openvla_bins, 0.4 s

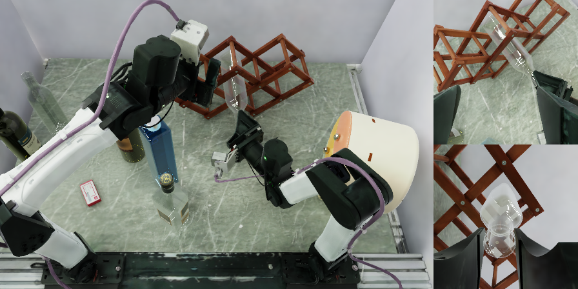R 64 -70 965, -59 -68 44, -7 -50 -87, 30. L -45 -154 761, 43 -54 72, 88 43 -20, 87. Camera 949, 3 -51 -86

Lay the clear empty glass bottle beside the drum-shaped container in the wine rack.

127 123 131 128 128 128 0 128 128 128 128 128 128 255
